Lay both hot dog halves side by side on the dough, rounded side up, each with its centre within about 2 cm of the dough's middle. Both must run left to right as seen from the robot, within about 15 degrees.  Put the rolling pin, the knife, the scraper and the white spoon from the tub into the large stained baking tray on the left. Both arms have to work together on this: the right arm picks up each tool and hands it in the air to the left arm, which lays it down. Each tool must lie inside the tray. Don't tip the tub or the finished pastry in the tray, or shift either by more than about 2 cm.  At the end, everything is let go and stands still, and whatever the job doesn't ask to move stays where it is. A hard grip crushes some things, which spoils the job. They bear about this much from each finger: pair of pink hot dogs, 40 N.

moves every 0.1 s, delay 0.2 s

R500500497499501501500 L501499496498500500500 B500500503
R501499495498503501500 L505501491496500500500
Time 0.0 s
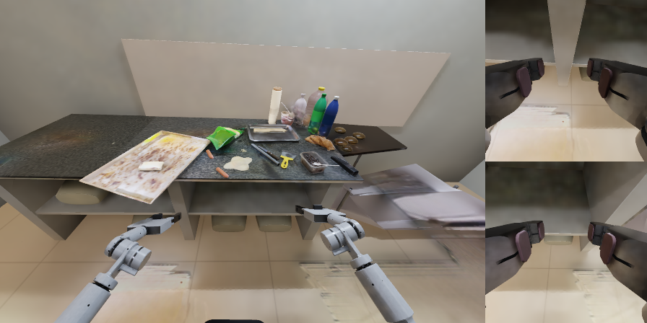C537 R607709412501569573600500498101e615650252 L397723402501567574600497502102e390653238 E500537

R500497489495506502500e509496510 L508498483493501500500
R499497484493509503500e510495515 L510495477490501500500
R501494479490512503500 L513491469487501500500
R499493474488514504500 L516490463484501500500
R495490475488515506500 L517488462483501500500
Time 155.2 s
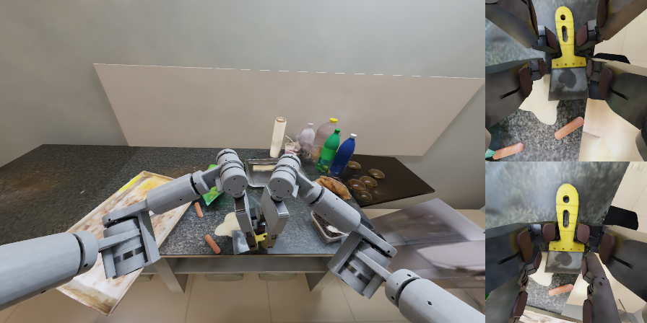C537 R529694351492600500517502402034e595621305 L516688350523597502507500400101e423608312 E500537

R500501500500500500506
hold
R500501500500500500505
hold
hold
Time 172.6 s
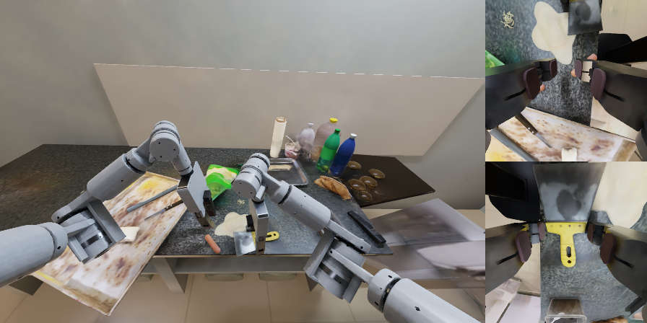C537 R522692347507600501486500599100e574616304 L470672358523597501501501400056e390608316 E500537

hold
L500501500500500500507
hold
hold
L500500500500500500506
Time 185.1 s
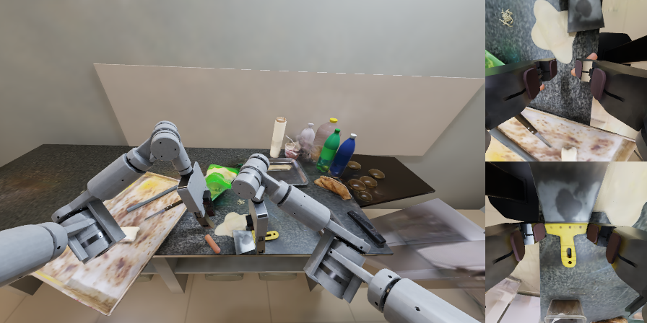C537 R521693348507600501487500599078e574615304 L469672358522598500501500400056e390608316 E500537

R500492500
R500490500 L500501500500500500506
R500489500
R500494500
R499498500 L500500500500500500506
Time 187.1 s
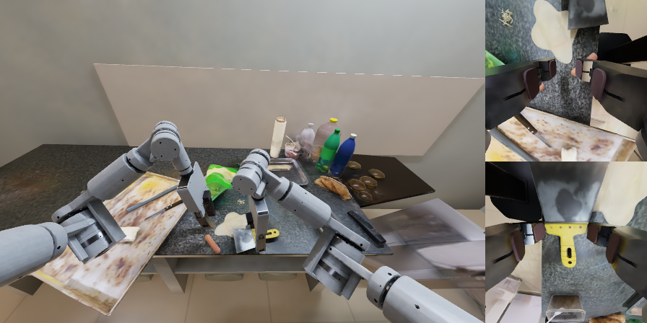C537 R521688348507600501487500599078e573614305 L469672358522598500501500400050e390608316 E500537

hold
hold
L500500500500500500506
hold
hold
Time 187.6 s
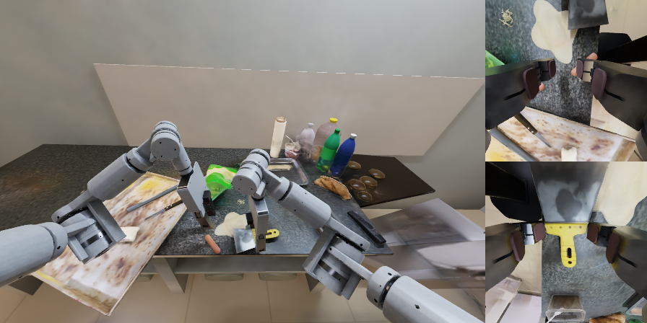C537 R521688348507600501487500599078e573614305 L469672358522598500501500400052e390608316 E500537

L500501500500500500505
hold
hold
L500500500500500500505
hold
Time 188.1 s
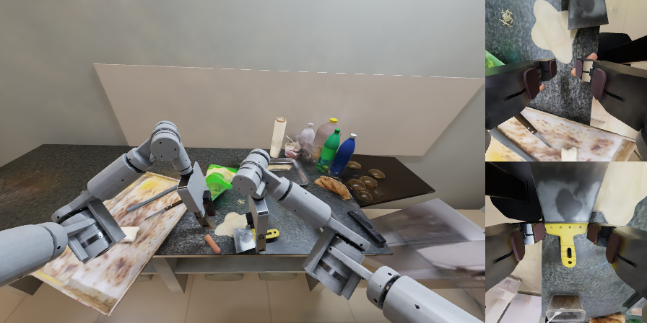C537 R521688348507600501487500599078e573614305 L469672358522598500501500400056e390608316 E500537

hold
hold
hold
hold
hold
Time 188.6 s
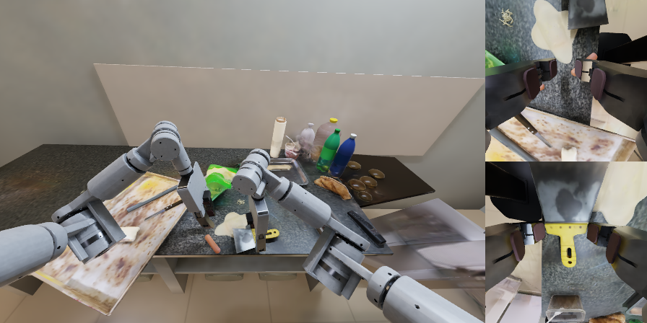C537 R521688348507600501487500599078e573614305 L469672358522598500501500400055e390608316 E500537

hold
L500500500500500500505
hold
hold
L500501500500500500505
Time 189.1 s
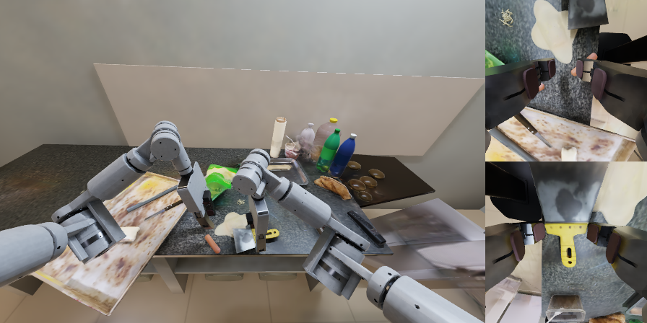C537 R521688348507600501487500599078e573614305 L469672358522598500501500400049e390608316 E500537

hold
hold
L500500500500500500506
hold
hold
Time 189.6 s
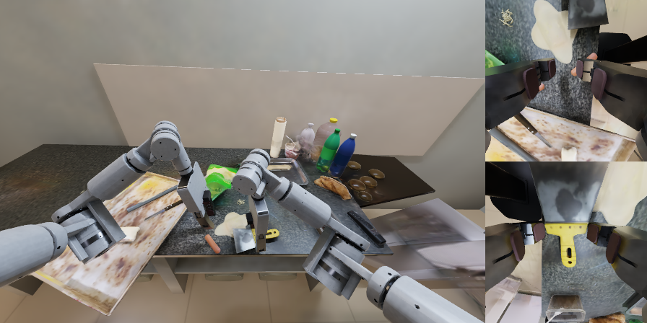C537 R521688348507600501487500599078e573614305 L469672358522598500501500400054e390608316 E500537

L500501500500500500507
hold
hold
L500500500500500500506
hold
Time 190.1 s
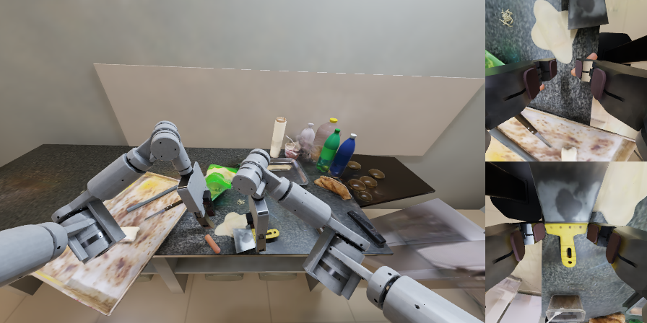C537 R521688348507600501487500599078e573614305 L469672358522598500501500400056e390608316 E500537

hold
L500500500500500500506
hold
hold
L500501500500500500506
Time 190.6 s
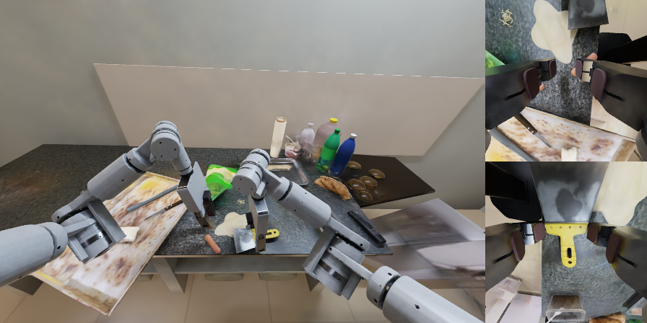C537 R521688348507600501487500599078e573614305 L469672358522598500501500400050e390608316 E500537

hold
hold
L500500500500500500506
hold
hold
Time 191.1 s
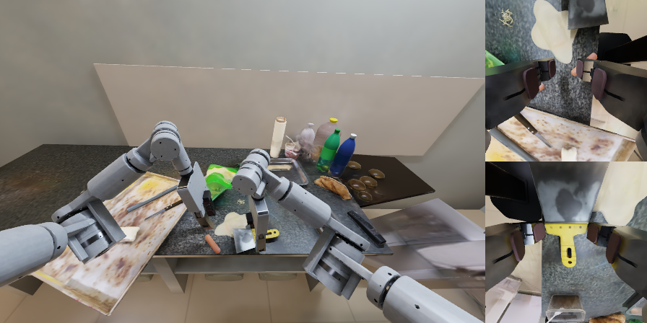C537 R521688348507600501487500599078e573614305 L469672358522598500501500400053e390608316 E500537

L500501500500500500505
hold
hold
L500500500500500500506
hold
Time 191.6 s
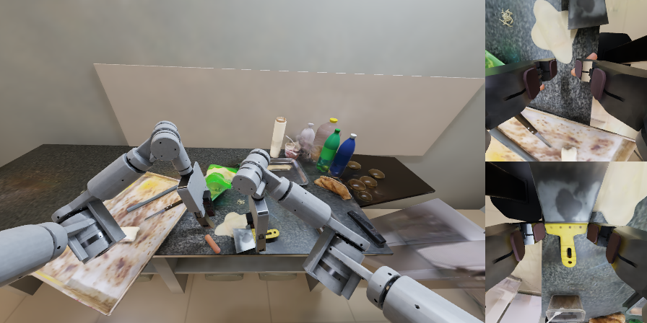C537 R521688348507600501487500599078e573614305 L469672358522598500501500400056e390608316 E500537

hold
L500500500500500500507
hold
hold
L501501500500500500506
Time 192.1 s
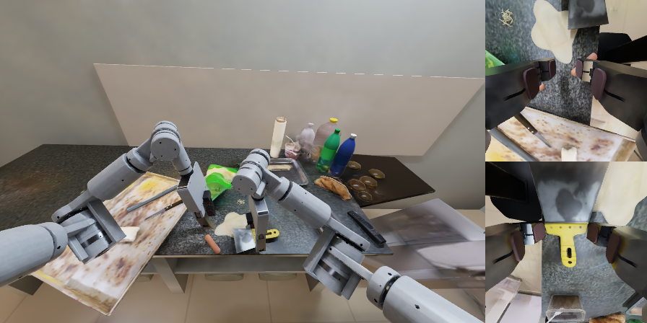C537 R521688348507600501487500599078e573614305 L469672358522598500501500400050e390608316 E500537

hold
hold
L500500500500500500507
hold
hold
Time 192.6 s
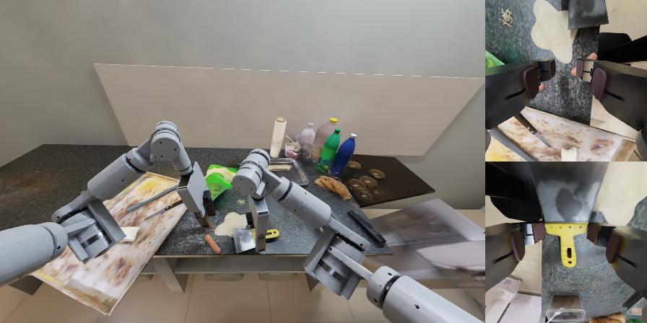C537 R521688348507600501487500599078e573614305 L469672358522598500501500400054e390608316 E500537

L500500500500500500506
hold
hold
L500501500500500500506
hold
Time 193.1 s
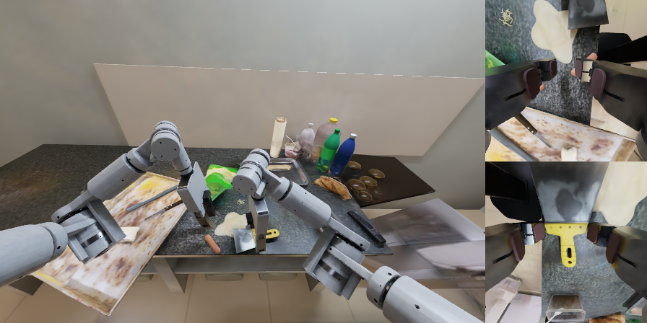C537 R521688348507600501487500599078e573614305 L469672358522598500501500400056e390608316 E500537

hold
L500500500500500500506
hold
hold
L500501500500500500507
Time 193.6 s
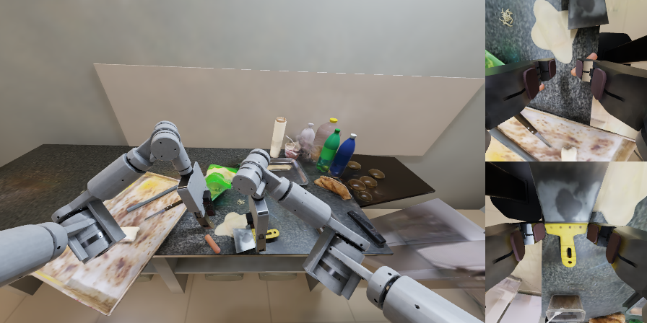C537 R521688348507600501487500599078e573614305 L469672358522598500501500400049e390608316 E500537

hold
hold
L500500500500500500506
hold
R501501501500496500500 L500501500500500500505
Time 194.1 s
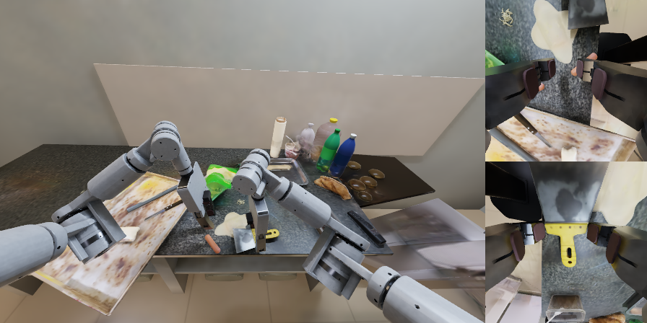C537 R521688348507600501487500599078e574614305 L469672358522598500501500400054e390608316 E500537

R501501502500493500500 L500500500500500500511
R502500503500488500500
R504500503500483500500 L500501500500500500505
R505500504500482500500
R504500504500483500500e512494507
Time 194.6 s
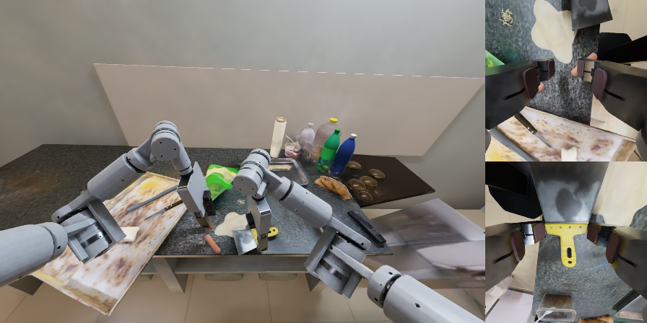C537 R522688348506600502469501595078e575613306 L469672358522598500501500400059e390608316 E500537

R504500505500485500500e512494507 L500500500500500500506
R506500506501486499500
R505500505501486499500
R504500504500485500500 L500500500500500500505
R505500505500485500500
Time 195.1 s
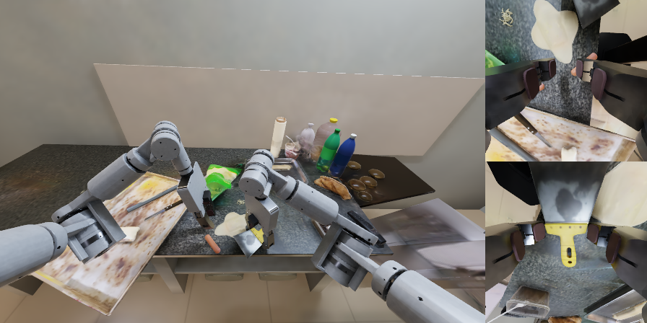C537 R524688350506600504443500582078e581612308 L469672358522598500501500400060e390608316 E500537

R505500505500484500500
R504500504500484500500 L500501500500500500507
R505500504500484500500
R504500505500483500500
R504500505500483500500 L500500500500500500506
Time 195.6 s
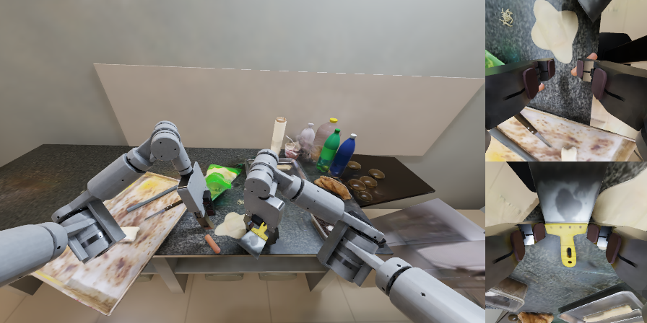C537 R526688352505600505421501561078e585611310 L469672358522598500501500400054e390608316 E500537

R504500505500482500500e504504499
R504501505500482500500e504505498
R503501504500481500500 L500500500500500500507
R504500504500480500500
R504500505500480500500
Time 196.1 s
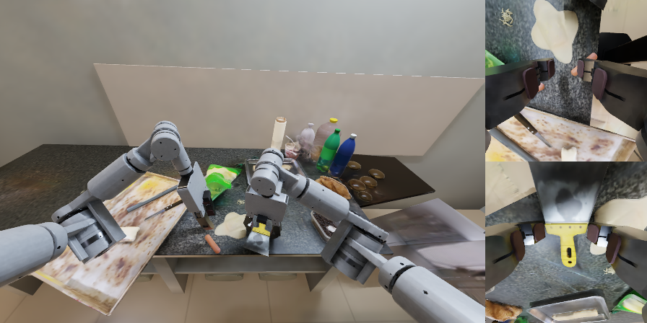C537 R527688355503600506405501530078e588611310 L469672358522598500501500400056e390608316 E500537

R504500505500479500500e505504499 L500501500500500500505
R504500505500477500500e503506498
R501501503500475500500
R502501503500470500500 L506501501
R503501504500466500500 L511502501
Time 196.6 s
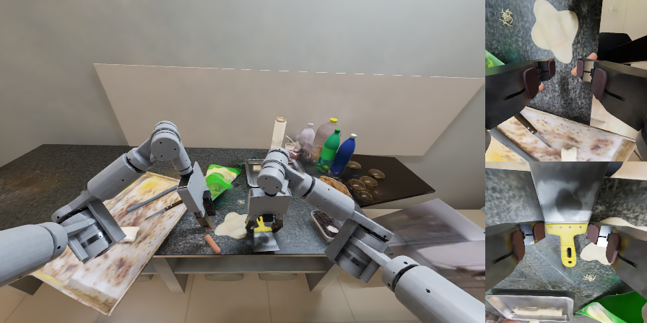C537 R529688357500600507401500487078e592611311 L469672358522598500501500400060e392607316 E500537

R503500505500464500500e506503499 L525504501
R503500505500464500500e502505498 L536507501
R500500502500464501500 L543507501
R502501503500464500500 L546508501500500499505
R503500504500465499500 L547508502
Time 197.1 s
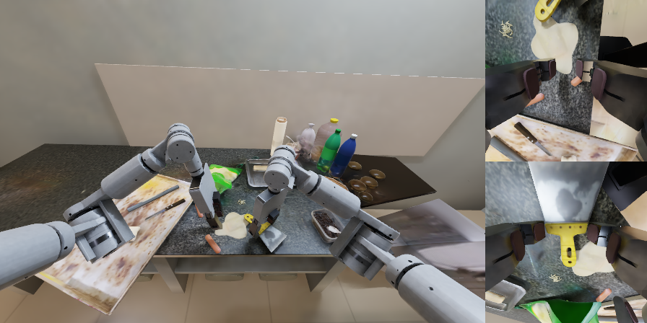C537 R529688358495600504432500427078e596610312 L483675359522597500501500400060e401606317 E500537

R501500505500466500500e496500500 L546508501
R502500505500471500500e493505498 L544507501501501499505
R499501501499477500500 L541506501
R499501501500484500500 L528505501
R501500502500491500500 L518503500500500500506
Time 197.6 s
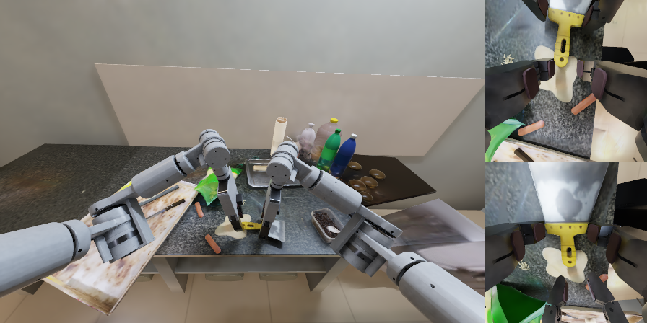C537 R530688360494600501484500401078e597609313 L506679360524597500501500400053e416602317 E500537

R501501501500496500500e495505498 L509501499e504493502
Re495506497 L503501500e499495503
R498500498 L499501501500500500507
hold
hold
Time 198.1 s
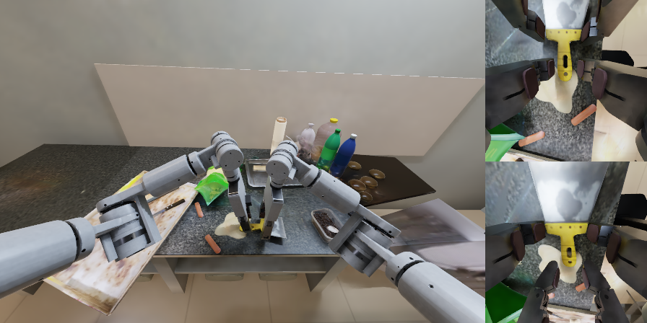C537 R530688361494600501492501400078e596609312 L511679360524597500500500400058e421599317 E500537

L500500500500500500506
hold
hold
L500501500500500500505
hold
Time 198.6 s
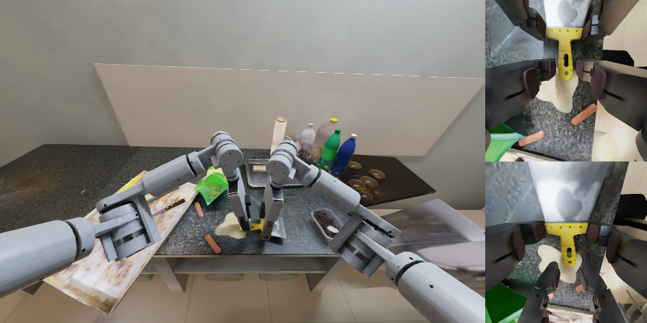C537 R530688361494600501492501400078e596609312 L511679360524597500500500400060e421599317 E500537

hold
L500500500500500500506
hold
hold
hold
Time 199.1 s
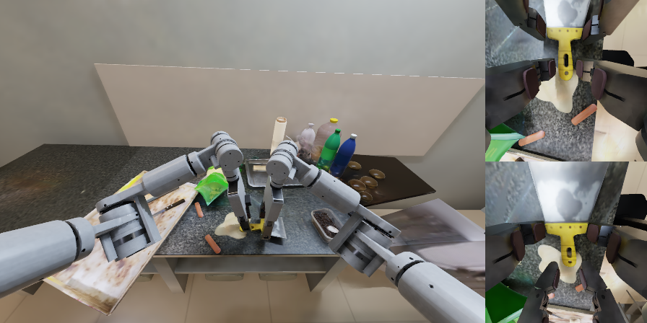C537 R530688361494600501492501400078e596609312 L511679360524597500500500400057e421599317 E500537

hold
hold
hold
hold
hold
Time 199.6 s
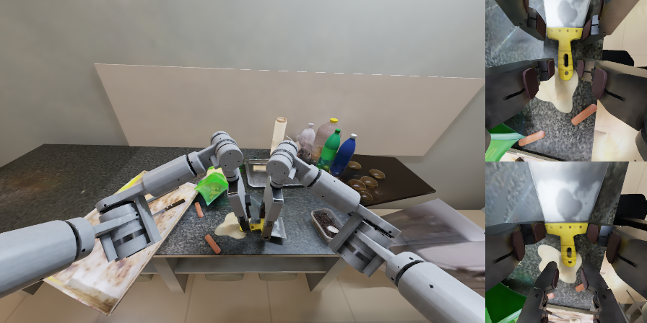C537 R530688361494600501492501400078e596609312 L511679360524597500500500400055e421599317 E500537

hold
hold
hold
hold
hold
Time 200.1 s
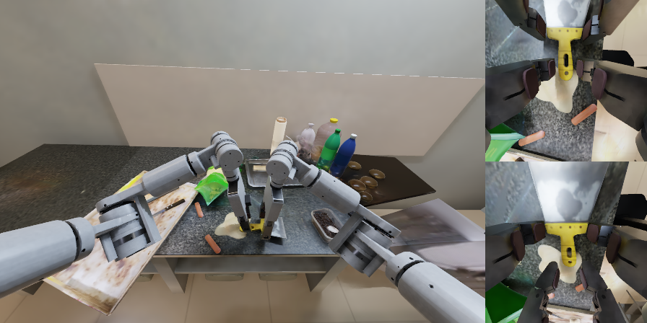C537 R530688361494600501492501400078e596609312 L511679360524597500500500400060e421599317 E500537

hold
L500500500500500500505
hold
hold
hold
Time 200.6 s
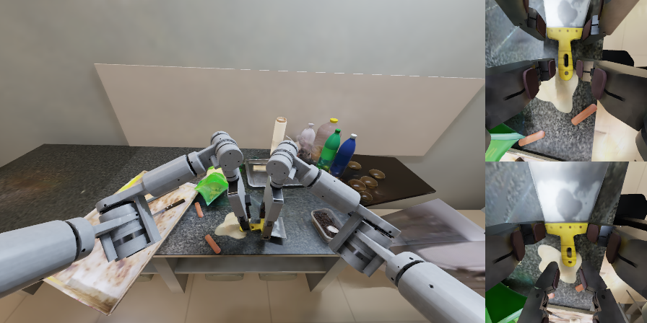C537 R530688361494600501492501400078e596609312 L511679360524597500500500400057e421599317 E500537

hold
hold
hold
hold
hold
